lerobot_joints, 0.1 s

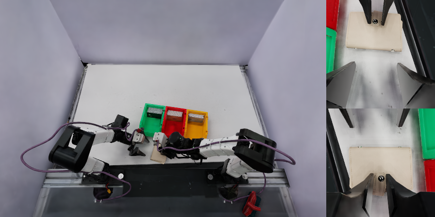R joints 65 86 29 15 -7 -6, 126 13 33, 20 72 -66, 97 -26 1, 19. L joints -21 83 22 -10 64 67, 143 103 36, -19 -89 -42, -98 19 3, 69. Camera -169 17 957, 52 -1 -86, 0 -100 1
{"right_j1.pos": 65.1, "right_j2.pos": 85.6, "right_j3.pos": 28.8, "right_j4.pos": 14.7, "right_j5.pos": -6.7, "right_j6.pos": -6.4, "right_grip.pos": 21, "left_j1.pos": -20.8, "left_j2.pos": 83.3, "left_j3.pos": 22.4, "left_j4.pos": -9.7, "left_j5.pos": 64.4, "left_j6.pos": 66.6, "left_grip.pos": 76}

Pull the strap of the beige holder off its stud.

{"right_j1.pos": 65.4, "right_j2.pos": 86.4, "right_j3.pos": 29.9, "right_j4.pos": 15.1, "right_j5.pos": -6.4, "right_j6.pos": -5.9, "right_grip.pos": 9, "left_j1.pos": -20.7, "left_j2.pos": 83.1, "left_j3.pos": 22.5, "left_j4.pos": -9.7, "left_j5.pos": 64.6, "left_j6.pos": 66.5, "left_grip.pos": 76}
